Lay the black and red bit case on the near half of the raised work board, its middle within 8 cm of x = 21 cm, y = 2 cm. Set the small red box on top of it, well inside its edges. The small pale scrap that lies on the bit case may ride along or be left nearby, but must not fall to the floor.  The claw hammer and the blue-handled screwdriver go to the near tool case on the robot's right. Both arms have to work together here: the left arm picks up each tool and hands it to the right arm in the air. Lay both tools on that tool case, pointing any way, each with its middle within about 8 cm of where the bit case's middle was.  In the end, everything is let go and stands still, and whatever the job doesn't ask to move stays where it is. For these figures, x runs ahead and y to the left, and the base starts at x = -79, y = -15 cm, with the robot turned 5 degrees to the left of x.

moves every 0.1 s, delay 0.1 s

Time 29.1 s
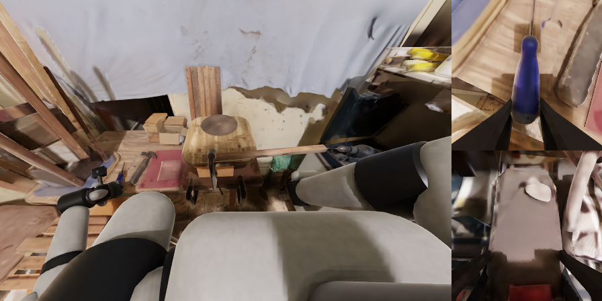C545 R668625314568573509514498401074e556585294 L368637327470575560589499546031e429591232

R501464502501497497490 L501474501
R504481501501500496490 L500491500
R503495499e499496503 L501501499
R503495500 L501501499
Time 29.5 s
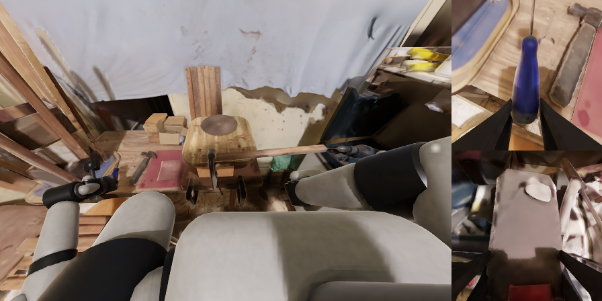C545 R668617315569572511517499401074e556584295 L368630328470573561589500545031e428590232

R503492502
R503490504 L501501499
R503491503
R502493501
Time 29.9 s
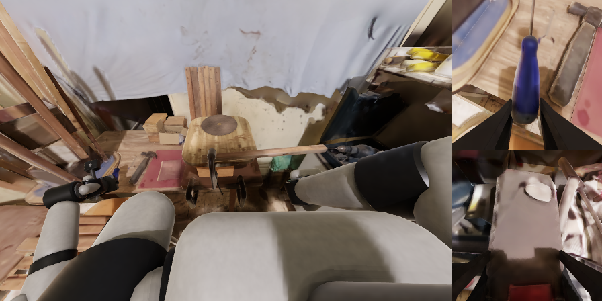C545 R668617315569571511517499401074e556584295 L368630328470574560589500545031e428590232

R501496500
R501498500
hold
hold
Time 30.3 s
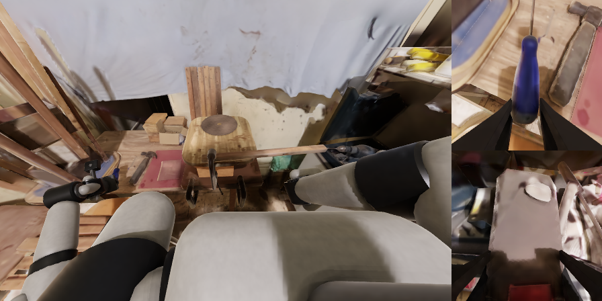C545 R669616315570570511517499401074e559585294 L368630328470574560589500545031e428590232

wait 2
R518489502500492500490 L509488511503502499490
R536477505500483501490 L518477521505505498490
R540473502499482499490 L521469527506506498490
R532478495498485498490 L521469528507507498490
R517493494498489500490 L514476520505505499490
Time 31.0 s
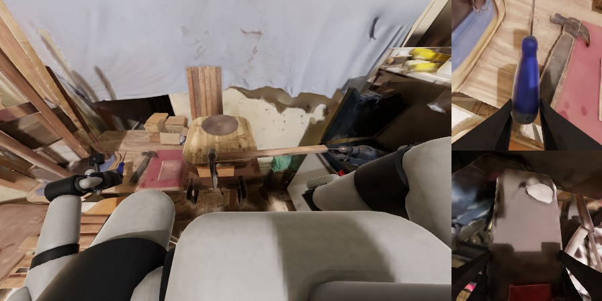C545 R681606319566570529539501408074e572588287 L375623336476571566592494539031e427590234

R510498498498488501490 L515477518505505498490
R507496501498486501490 L518474521505506497490
R505494502499488500490 L516475520506505498490
R502492499499489499490e514505481 L516474519506506498490
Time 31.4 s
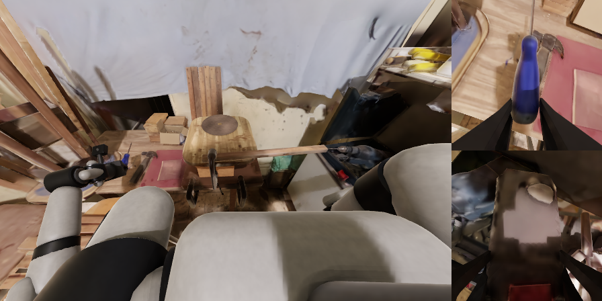C545 R683605321559571539556500417074e582592278 L381615342482568571594490533031e427589237

R497493502499486500490e513505479 L520474519505507497490
R496494504499488500490 L517475517505506498490
R494493502499489500490 L517472519506506498490
R489493504499487500490 L520473519506507497490
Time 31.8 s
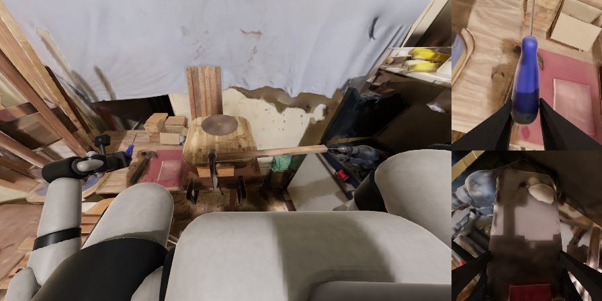C545 R681603323552571548568500427074e586593272 L386608347489565575595486527031e426588240

R490494505500488500490 L518475516505507498490
R487494506499488500490 L520474516505507498490
R483493508499486500490 L522474516505508496490
R485493507500489500490e504502488 L520475516505507497490
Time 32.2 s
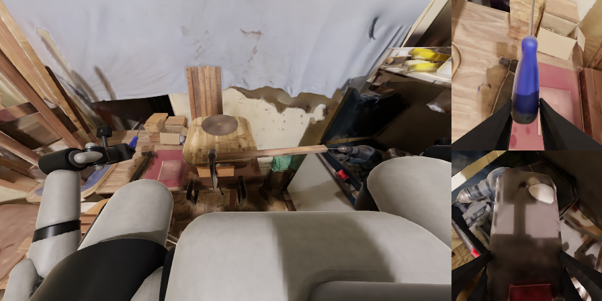C545 R675600328540571558583500444074e590595264 L394599353499561580597480517031e424587243

R483494508500489500490e502502491 L520474515505507497490
R479493510500486500490 L524473515505509496490
R481494509499488500490 L521475513505508497490
R479493510499488500490 L520474512505508497490
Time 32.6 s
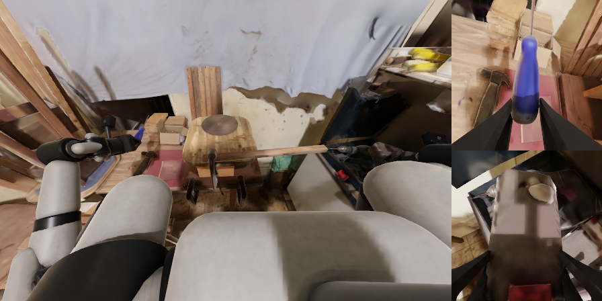C545 R668598332530571564591500458074e592595260 L400591358508556582597476508031e423585247

R474492512500487500490 L525474512505509496490
R476493511500488500490 L522476511505508497490
R477493511500488500490 L521475510505508497490
R474492511500488500490 L523475510505509496490
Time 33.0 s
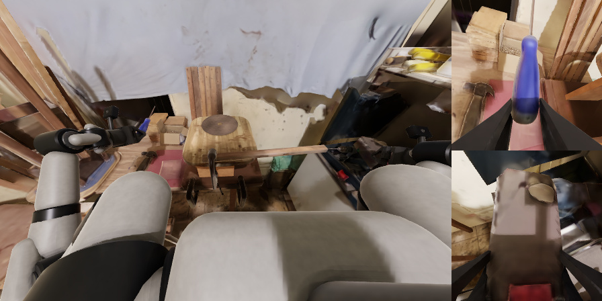C545 R658595338518571568597500474074e594595256 L408583362518551584596471497031e422583250

R473491513500488500490 L523476510505509497490
R472492514500487500490 L522476509505509497490
R472492513499487500490 L525475508505510496490
R471492513499488500490 L524474508506510496490
